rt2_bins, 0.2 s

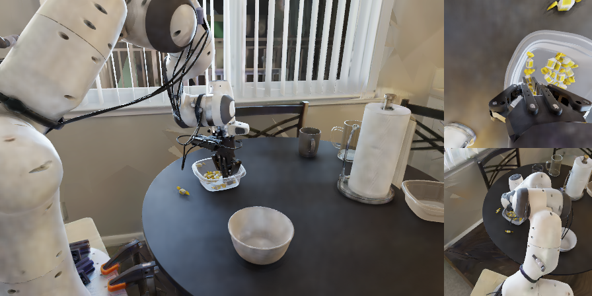R 581 261 19, 2 -13 -99, -11 99 -14, 21. Camera 46 -503 541, 51 76 -39, 83 -56 0

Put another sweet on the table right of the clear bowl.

0 127 128 131 128 128 128 255
